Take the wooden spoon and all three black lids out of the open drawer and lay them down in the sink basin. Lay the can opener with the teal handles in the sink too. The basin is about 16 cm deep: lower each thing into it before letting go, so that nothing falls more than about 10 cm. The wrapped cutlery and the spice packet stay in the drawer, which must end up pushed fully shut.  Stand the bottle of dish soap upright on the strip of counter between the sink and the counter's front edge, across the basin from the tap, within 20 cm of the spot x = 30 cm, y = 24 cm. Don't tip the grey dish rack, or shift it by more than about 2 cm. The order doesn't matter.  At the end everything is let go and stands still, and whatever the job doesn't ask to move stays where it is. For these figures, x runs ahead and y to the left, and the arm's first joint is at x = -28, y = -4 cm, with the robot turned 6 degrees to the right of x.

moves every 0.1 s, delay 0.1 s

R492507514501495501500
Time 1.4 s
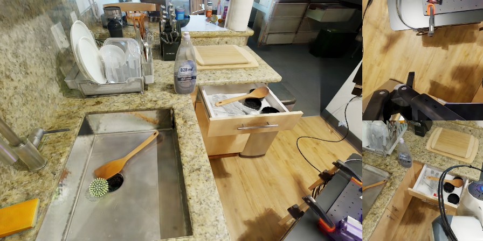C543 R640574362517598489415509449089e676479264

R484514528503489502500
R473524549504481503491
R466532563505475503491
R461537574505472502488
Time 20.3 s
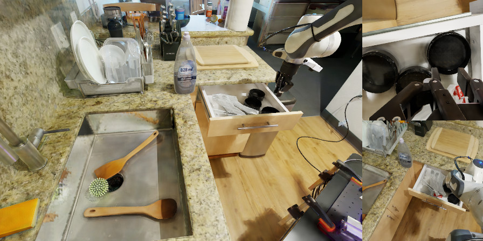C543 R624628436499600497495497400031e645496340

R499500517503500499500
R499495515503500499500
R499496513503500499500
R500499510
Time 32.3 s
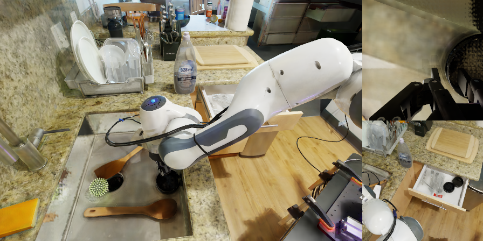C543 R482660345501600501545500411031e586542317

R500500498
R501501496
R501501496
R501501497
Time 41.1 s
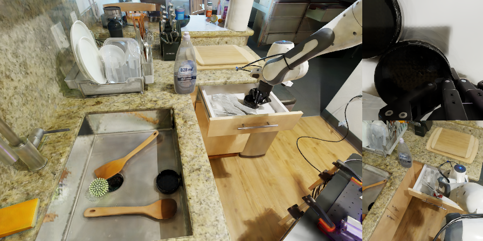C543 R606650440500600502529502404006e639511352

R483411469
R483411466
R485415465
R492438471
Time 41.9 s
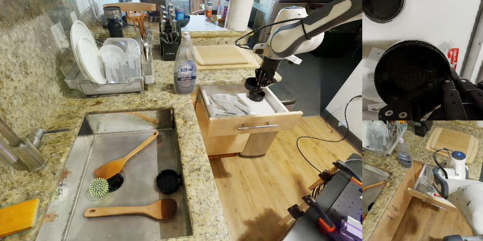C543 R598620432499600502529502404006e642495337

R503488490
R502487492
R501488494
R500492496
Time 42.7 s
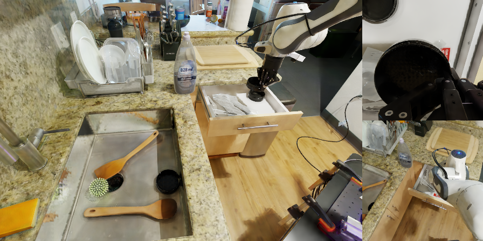C543 R599616429501600500530499405006e642493335

R499502502
R498502503
R498502503
R498502503
R498502503
R498502503
R482501493
R466500483501501501495
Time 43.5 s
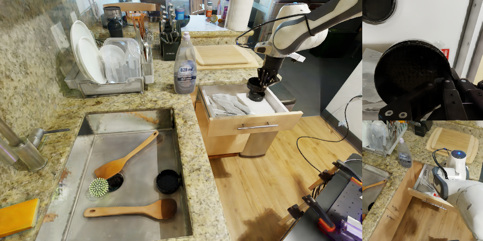C543 R599616429501600500530499404006e641493334

R444498469501502501495
R428497459501503501495
R421495452
R421494450501503501495
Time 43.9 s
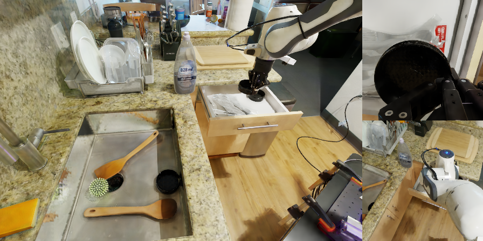C543 R583617421501600499528499404006e637493332

R424492451501503500495
R427491454501503500495
R427490456502503499495
R427490458502503499495
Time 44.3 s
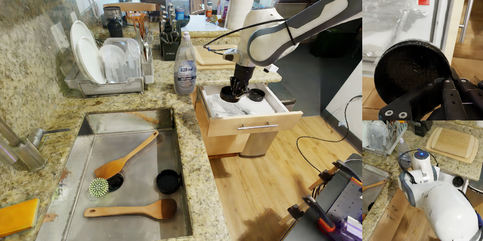C543 R558616404499600499525499403006e630493328

R426492458501503498495
R424494459500503498495
R423497460500503497495
R422498461500503497495
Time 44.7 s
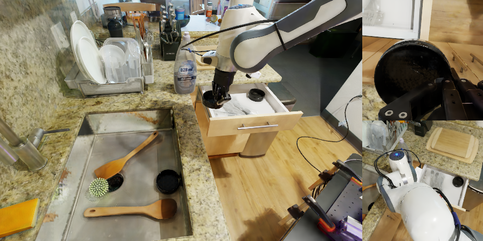C543 R532612386498600500522500402006e621495324

R421499462500503497495
R419499463501503498495
R418499464501503498495
R418499464501503498495
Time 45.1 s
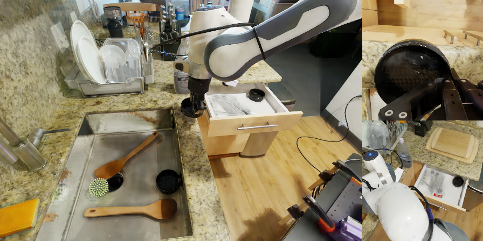C543 R509611371498600499519500402006e610503321

R418503465501504498495
R417507466501504498495
R432534475501504498495
R447559485501505498495
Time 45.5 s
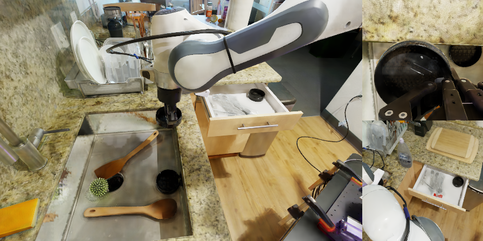C543 R489610357499600499517499401006e599513319

R472583500501504499495
R491595512501504499495
R503592518502503500495
R508584519502502501495
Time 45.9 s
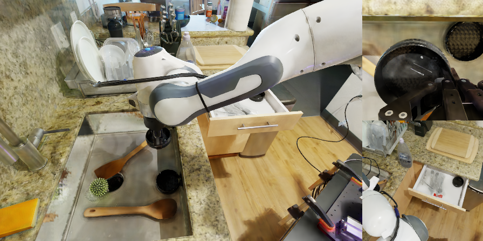C543 R481633351501600498514498401006e590530318

R507563515502501501495
R505547512
R503532511
R501525511
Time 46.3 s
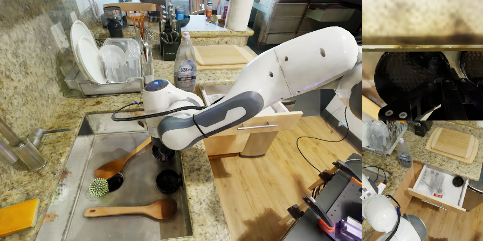C543 R485656353502600498513498401006e588541320

R500515511502501502495
R498508511
R498503511502500502526
R498501510502500501526
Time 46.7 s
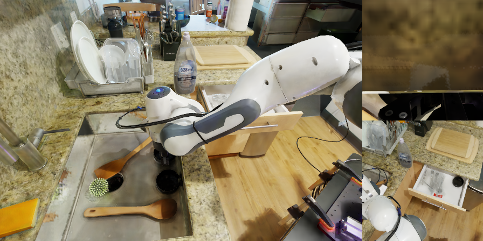C543 R485659353502600498513498401007e588543320

R498500510502500501524
R498500510502500501515
R498501508501501501506
R499501505
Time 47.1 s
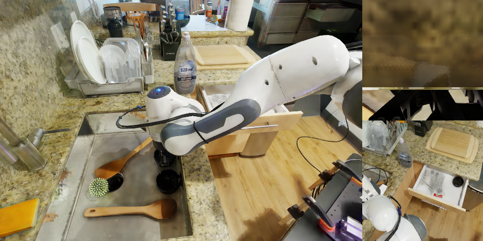C543 R485659355501600500513500401032e588543321

R498502502
R498502499
R498502498
R499501498
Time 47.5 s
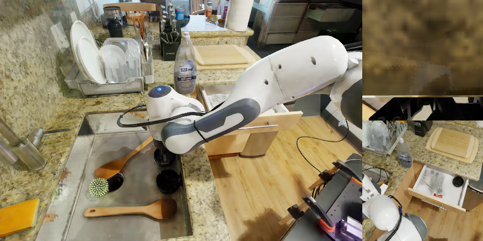C543 R485659356501600500512500401031e588544321

hold
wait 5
R500481499
R500463499
R501436500
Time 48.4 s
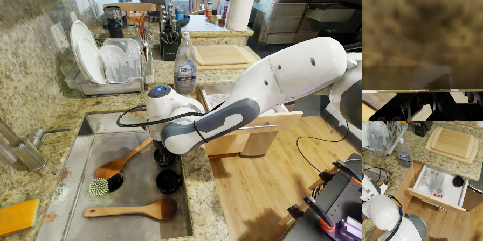C543 R484659356500600500512500401031e588543321

R505414499
R513400498501504500500
R520395497501507501500
R541406506501511502500
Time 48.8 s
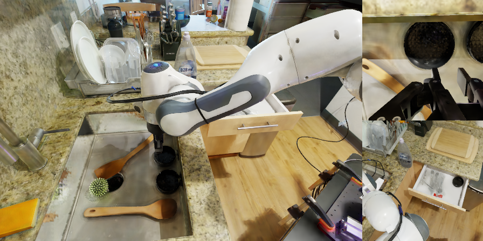C543 R479637358495600502510503401031e591533321

R560420515500513503500
R581448527499514503500
R593471536499513504500
R601489541500513505500
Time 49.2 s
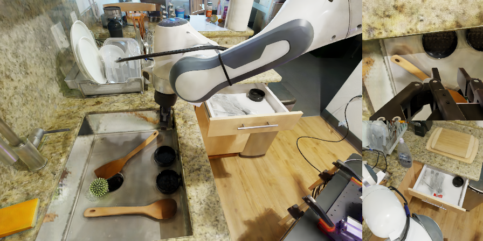C543 R490613369489599506497506400031e603511321

R602498541500512505500
R602500539500511506500
R599497538500510506500
R597495538501510506500
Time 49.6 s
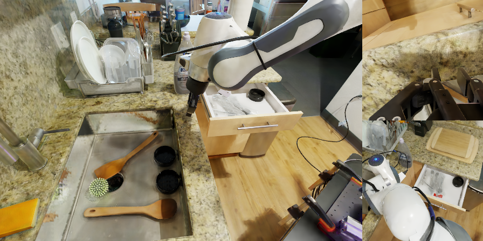C543 R512613384484598509484506401031e615500324

R596493539501510506500
R594493539502510506500
R592493539502509507500
R591494540502509507500
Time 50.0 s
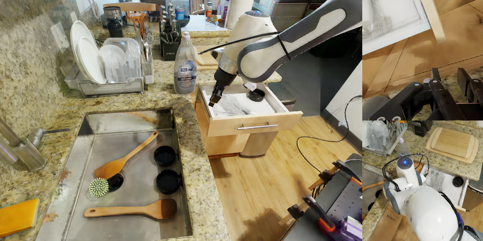C543 R539613403478597513471507405031e628492326

R590495540502509507500
R588495540502510507500
R585495540502510507500
R583495540502509507500
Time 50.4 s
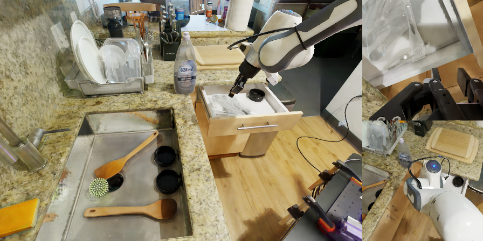C543 R561613417474595518461506408031e636490328

R582495540502509507500
R581495541502509507500
R580496542502509507500
R579499543503509507500
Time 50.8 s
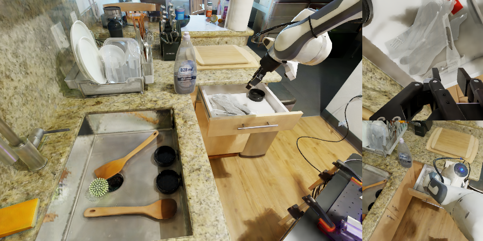C543 R585612433470593523450505413031e645489331

R576501546503509507500
R568519546503511508500
R561537545503512510500
R541556534503511509500
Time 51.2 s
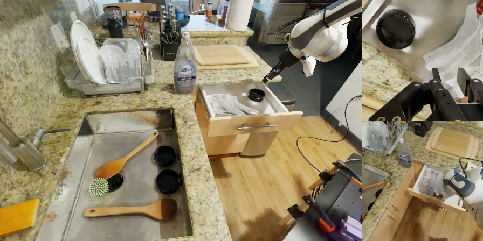C543 R609612447467590529440503420031e654491336

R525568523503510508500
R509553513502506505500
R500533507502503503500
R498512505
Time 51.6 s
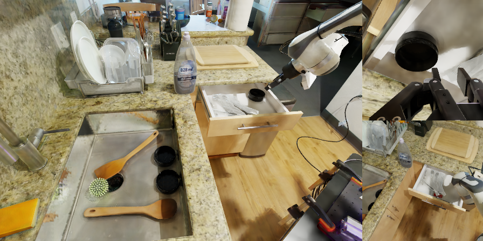C543 R618629453464587533432500427031e661500347

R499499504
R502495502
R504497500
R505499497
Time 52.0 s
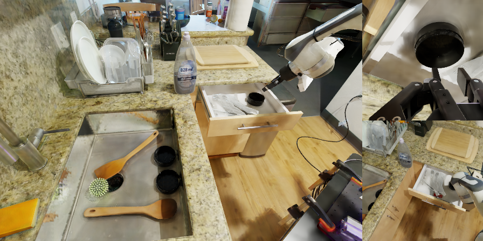C543 R616630455463586535431500427031e661503349

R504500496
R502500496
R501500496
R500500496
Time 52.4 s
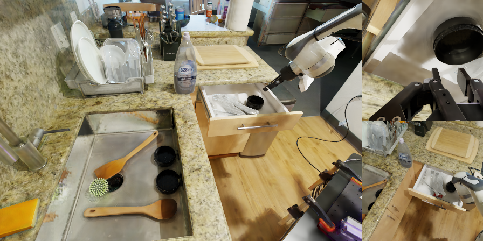C543 R617630455463586535432500427031e661503349

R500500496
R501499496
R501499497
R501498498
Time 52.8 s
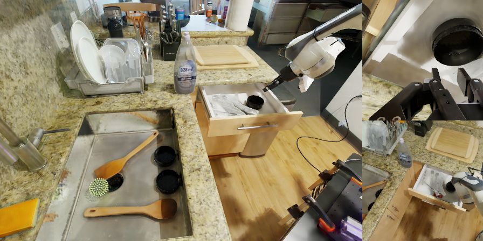C543 R617631454463586535432500427031e661503349

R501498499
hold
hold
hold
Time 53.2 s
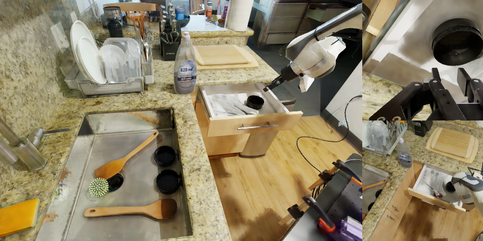C543 R617630454463586535432501427031e661502349

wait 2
R492507487498491498500
R484514474496481495500
R476523464494472492500
R472527460493466490500
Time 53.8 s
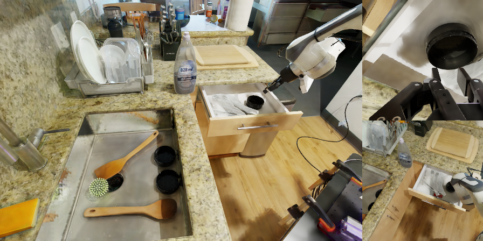C543 R615632450462587531438501421031e661502349

R474534470495474492500
R476539482497484495500
R480543494498491497500
R483548502498495498500
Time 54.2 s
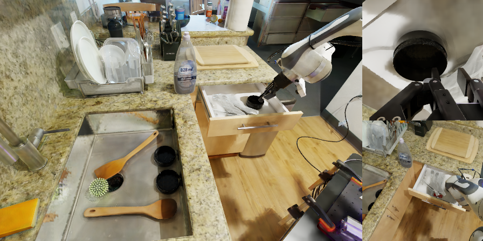C543 R607641440462591517458499409031e658504350

R487544511500497498500
R488539516501498498500
R491529516
R493529510
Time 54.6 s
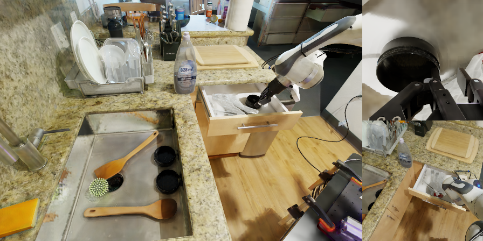C543 R604647441462591516460499408031e656509353

R496526508
R497519510
R497512511502499499469
R497509511502499499469
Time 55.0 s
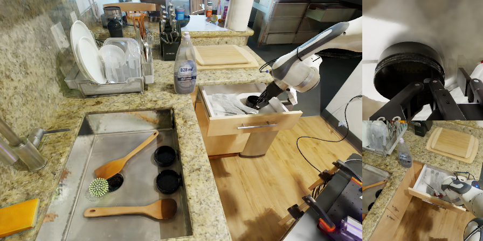C543 R604651440462591515460499408027e655512356

R497508509501499499473
R497507505501499499482
R498505503500500499491
R500505500499500500493
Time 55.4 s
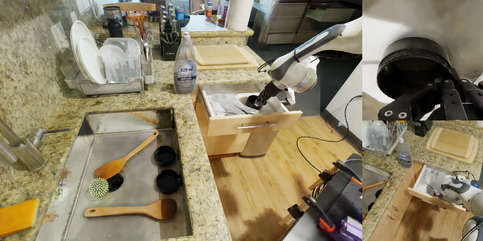C543 R603652443463591516462501408007e655514356

R501505498499501500493
R501505497499501500493
R501504497
R501504497
R501504497
R501504497
R502495497
R502486496
R501476496
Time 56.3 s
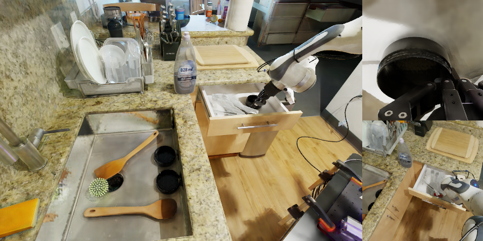C543 R602652444463591516461501408007e654514356

R500467495
R496452490
R491440484
R486425474
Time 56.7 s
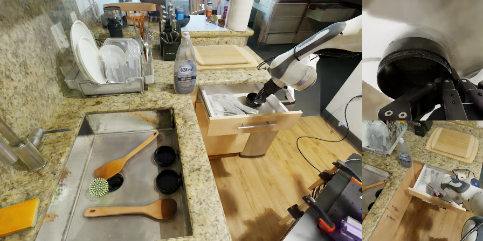C543 R601647445463591518460502408007e654510354

R482415466
R483414461
R486417459497499499493
R495440464497500499493
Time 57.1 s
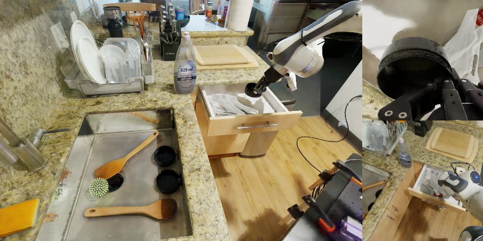C543 R594629442462591518461502408007e652501346

R503462470497500498493
R508480476497500498493
R509490480497500499493
R508493483
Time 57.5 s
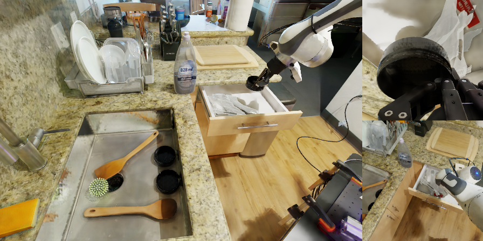C543 R592619438462591518461502408007e651493338

R507491485
R505489487
R504488491
R503491494
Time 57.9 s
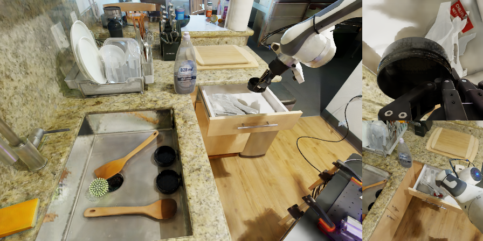C543 R594618435463592516461500408007e651492336

R501495497
hold
R497502501
R496503502
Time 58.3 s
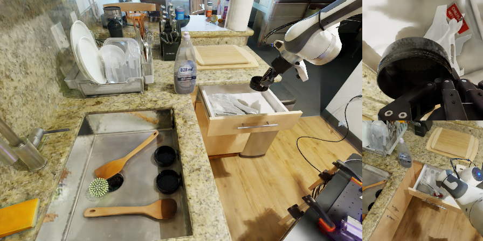C543 R595616433463592516461500408007e651490334

R497503503
R497503504
R498503504
R498503504
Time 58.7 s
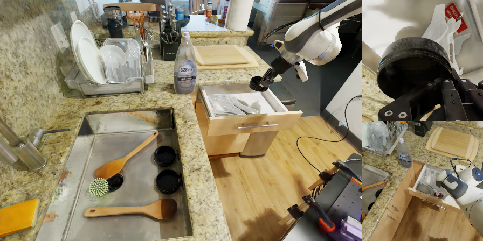C543 R594616433463592515461499408007e652490334

R498503504
R499502504
R499501505
R499500505
R499499504
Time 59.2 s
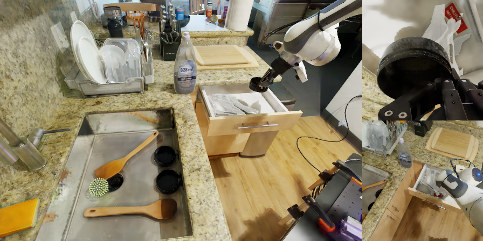C543 R594617433463592515460499408007e652491335

R499500503
hold
hold
hold
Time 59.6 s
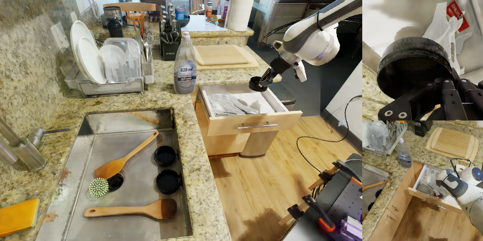C543 R594617434462591515460499408007e652491335

hold
R486499488501498499493
R472498476501497499493
R452497458501495498493
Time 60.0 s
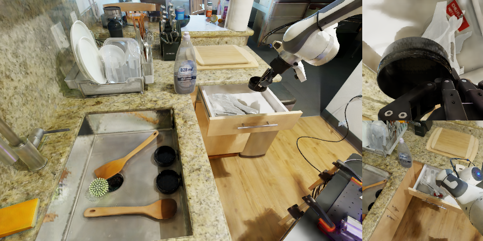C543 R591616433462591515462500407007e650491335

R439497444500494497493
R432495434500495497493
R433492430500495496493
R437490430501495495493
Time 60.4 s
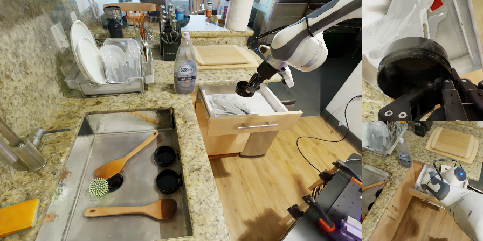C543 R572617420460591512469499405007e645490333

R440489432501495495493
R441489433501496495493
R441490435501496495493
R442491436502496495493
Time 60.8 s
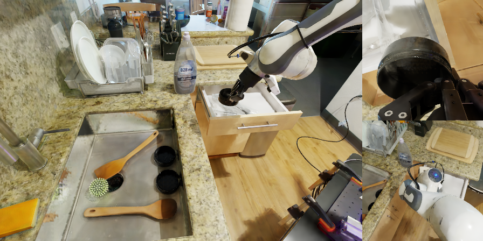C543 R549616400461592509477500403007e637489327

R442492438502496496493
R440491440502496496493
R438491442502496496493
R436491444502496496493
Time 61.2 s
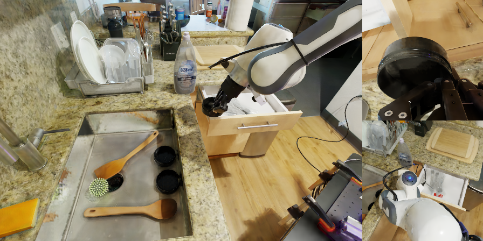C543 R529614380463593507485501401007e629489321

R434494444501496496493
R433498445500496496493
R432500447500496495493
R431501448500496495493
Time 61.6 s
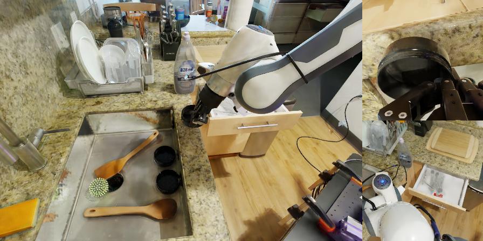C543 R508611361463593506492503400007e621491316

R430501449500496495493
R429501449501496495493
R428501449501496494493
R427505450502495494493
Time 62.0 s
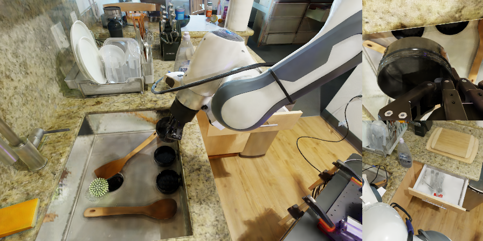C543 R487610342464593502500502400007e610497312

R425508450502495495493
R436533461503495495493
R448557472503495495493
R467581489503496495493
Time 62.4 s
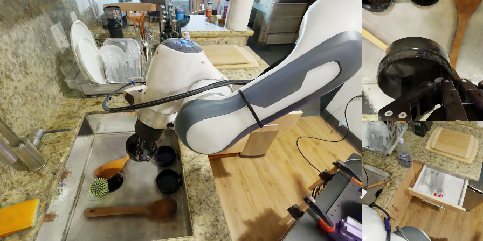C543 R467612324466594498509501400007e598509309

R481596501503497495493
R489595508503499497493
R490588509504499499493
R490568507504499500493
